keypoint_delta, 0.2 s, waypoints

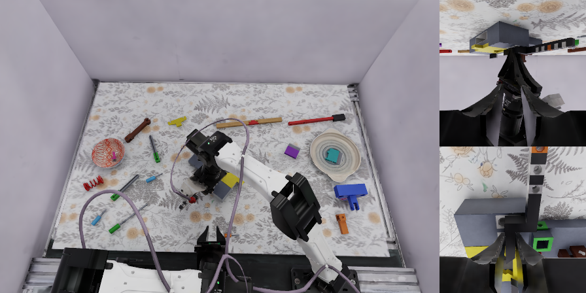R -31 844 300, -21 96 -20, -78 -4 63, 12. L -24 778 123, 1 76 65, -100 0 1, 23. Camera 909, 0 89 46, 100 0 0

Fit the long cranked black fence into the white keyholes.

R487487509473500523491496507 L500501500496499501505499501
